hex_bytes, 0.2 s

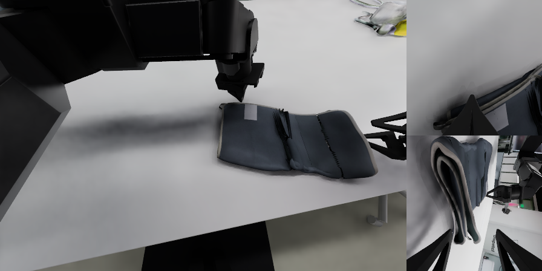R 375 247 150, -89 32 32, -31 -95 8, 58. L 115 278 285, 33 94 1, 84 -29 -46, 0. Base. Camera 306, 0 87 49, 100 0 0

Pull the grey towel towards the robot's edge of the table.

7E27A46FE8BE80B7F566F8518576B380880282EFFF800800800
